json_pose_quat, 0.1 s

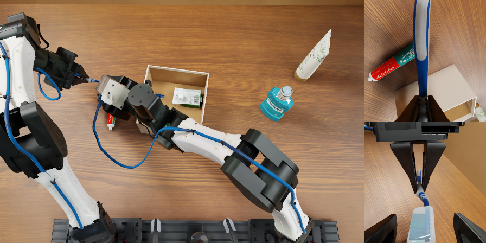R 366 241 172, 57 77 -28, 81 -48 33, 52. L 406 314 142, 11 -43 -89, 86 -41 30, 9. Camera 31 37 927, 30 0 -95, 1 -100 0
{"right": {"position": [0.366, 0.241, 0.172], "rotation": [0.173, -0.640, -0.482, -0.573], "gripper": 0.052}, "left": {"position": [0.406, 0.314, 0.142], "rotation": [0.221, 0.836, 0.498, -0.065], "gripper": 0.009}}

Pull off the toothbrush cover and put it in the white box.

{"right": {"position": [0.365, 0.242, 0.168], "rotation": [0.169, -0.645, -0.483, -0.568], "gripper": 0.048}, "left": {"position": [0.406, 0.315, 0.141], "rotation": [0.220, 0.837, 0.497, -0.067], "gripper": 0.000}}
